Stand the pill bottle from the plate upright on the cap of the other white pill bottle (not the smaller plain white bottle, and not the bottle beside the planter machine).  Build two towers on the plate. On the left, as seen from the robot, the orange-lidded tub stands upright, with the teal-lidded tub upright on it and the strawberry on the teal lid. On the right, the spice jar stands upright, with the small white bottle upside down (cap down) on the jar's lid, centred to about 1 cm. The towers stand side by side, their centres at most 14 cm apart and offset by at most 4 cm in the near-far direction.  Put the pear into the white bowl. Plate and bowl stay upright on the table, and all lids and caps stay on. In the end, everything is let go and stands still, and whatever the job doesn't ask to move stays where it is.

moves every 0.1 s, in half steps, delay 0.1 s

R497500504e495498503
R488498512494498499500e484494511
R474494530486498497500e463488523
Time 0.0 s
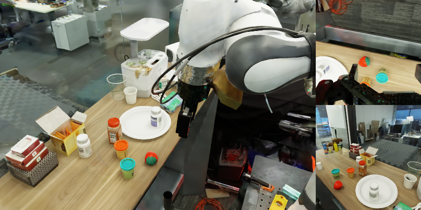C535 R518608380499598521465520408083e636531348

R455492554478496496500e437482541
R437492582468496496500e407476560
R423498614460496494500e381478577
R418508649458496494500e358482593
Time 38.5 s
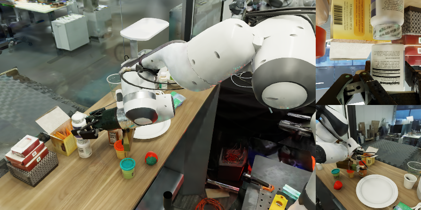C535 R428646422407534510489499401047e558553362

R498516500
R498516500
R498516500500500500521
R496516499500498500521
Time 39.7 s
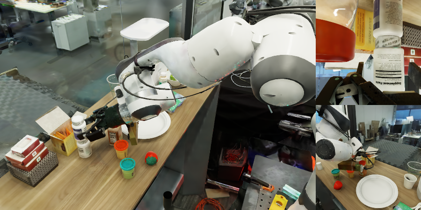C535 R432649423411546499502501400067e559552364

R558470507501474453500
R555474509503472452500
R559476513508468449500
R559476522511464445500
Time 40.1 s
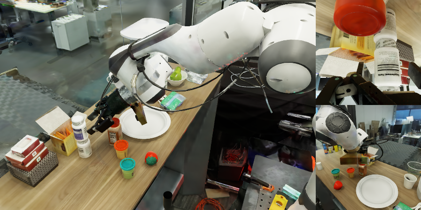C535 R440646425427567486520502402067e563548368

R559474532516460440500
R558472540522458437500
R552476547530458439500
R545484553536458438500
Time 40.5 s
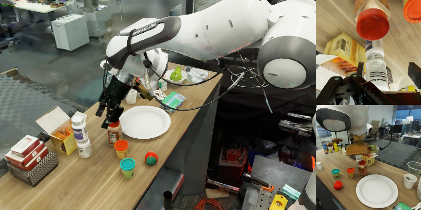C535 R450643428454586477544500410067e564548369

R536494554542458439500
R530498555548458442500
R515504548546464452500
R507508538542470461500
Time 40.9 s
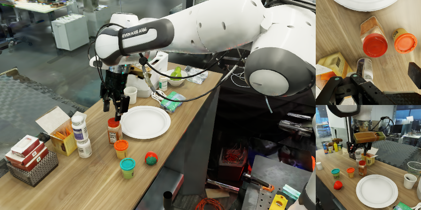C535 R458642434485598485565499424067e560552370

R497504528531482475500
R492496519523490486500
R491488517516496493500
R493482515511498496500
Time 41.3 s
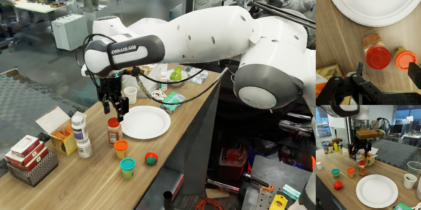C535 R459645436498600496573499431067e555556368

R493480513509500498500
R494480511509500498500
R493484507507500497500
R494492501
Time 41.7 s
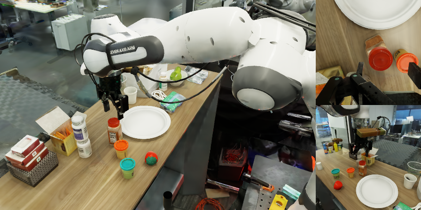C535 R459643438499600499573500432067e555557368

R496498499
hold
R502504500
hold
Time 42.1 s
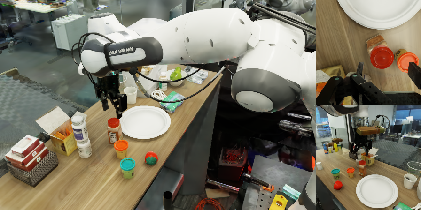C535 R458643438500600501574500432067e554558368

hold
hold
hold
hold
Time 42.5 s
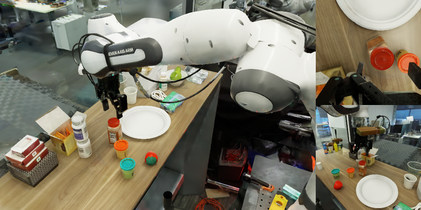C535 R458643438500600501573500432067e554558368

hold
R500522498
R498544498
R498558498
R496566497
R492558498
R488546498498500508500
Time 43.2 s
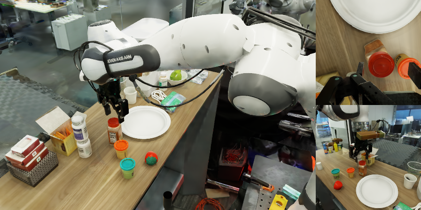C535 R459649438503600501573499431067e552560367

R488530498498500508500
R488518498498498510500
R488510498498498510500
R489510496498498510500
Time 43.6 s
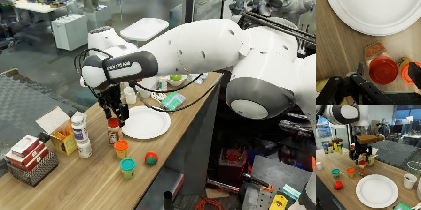C535 R459652438504600502573499431067e551561367

R489510494497498507460
R489510494497498507460
R491508494497498507460
R494504497497498506460
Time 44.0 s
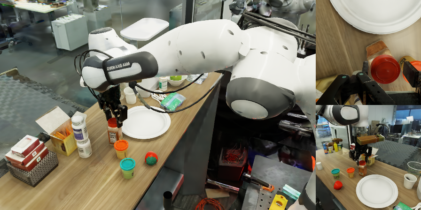C535 R458653438502600502572500431049e551561367

R500500498497498504460
R500500498498498502460
R502468498498500502460
R502434498
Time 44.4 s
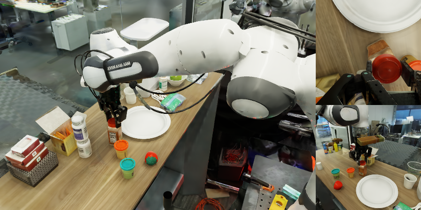C535 R458653438500600502573501432043e552560367

R514392513
R528356526
R563370563
R594398595
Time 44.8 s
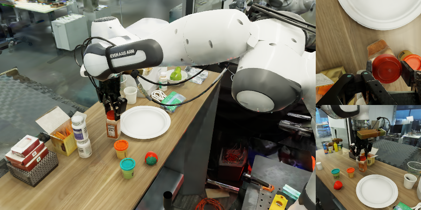C535 R458643439497600501573503432043e555557368

R617454622502500492490
R630498631500500492490
R630532627500500490490
R625548624502500492490
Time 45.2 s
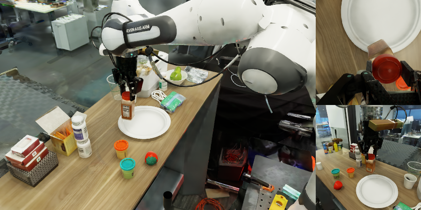C535 R473636457497600500573502431043e560552374

R596550602503498494490
R574546579
R538526548
R512512525
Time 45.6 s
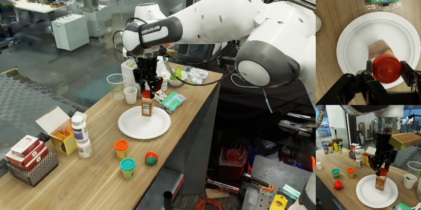C535 R489644472499600499573500432043e562552379

R494500511
R490494508
R492492511
R495490513
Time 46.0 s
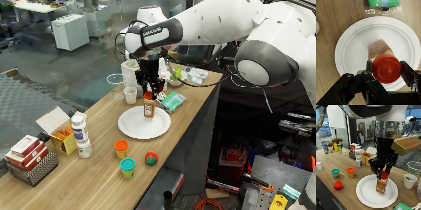C535 R490646472499600499573500432043e562552380

R495490513
R496492511
R500494510
R502498509
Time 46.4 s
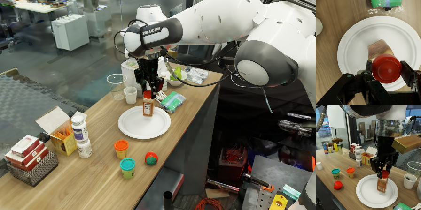C535 R489645473498600500574501432043e561552380

R503500505
hold
R503500496
R503500494
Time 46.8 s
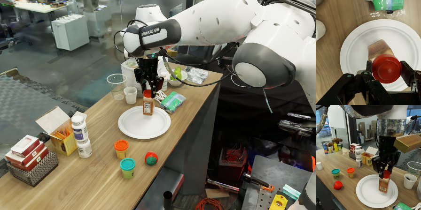C535 R489645475499600502574502432043e561553380

R503498494
R503498494
R501498496
hold
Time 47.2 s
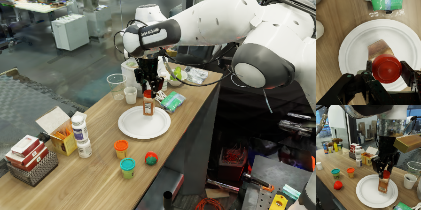C535 R489645474500600501574501432043e560553380

hold
hold
R500514500
R497532504
R497542504
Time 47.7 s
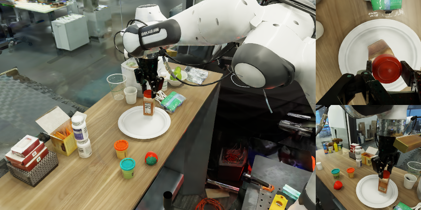C535 R489645474500600501573500432043e560553380

R497550504
R497544504
R495538505
R493526507
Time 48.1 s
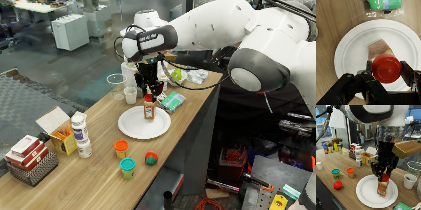C535 R490650474502600500573498431043e558555380

R493518507503500507490
R493512507503500507490
R495510507503498507490
R495512505501498506521
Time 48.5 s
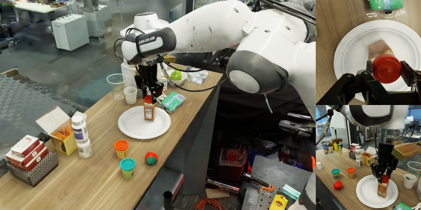C535 R490652474503600500573498431043e558556380

R495512505501498506521
R495510503501498506521
R498506500499498504513
R494482480500494502500
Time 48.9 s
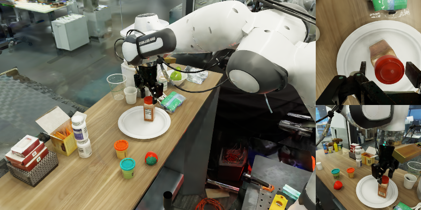C535 R489653475501600501572500431062e558556381

R487456463498490502500
R469452419500486502510
R458454380498480500510
R452476346499478496508
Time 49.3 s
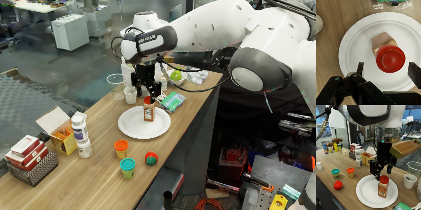C535 R485649471498600501575502434070e559554379

R452496334501478494500
R454514334501480494500
R457524341503482494500
R461528352503484496500
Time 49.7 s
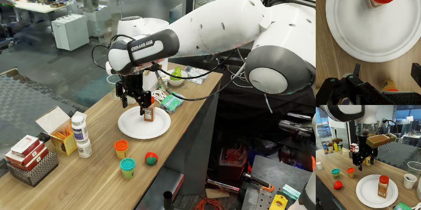C535 R474649446498600499583501444074e561550370

R462528358503486496500
R471526385505490497500
R479524406505492497500
R494514448505496497500
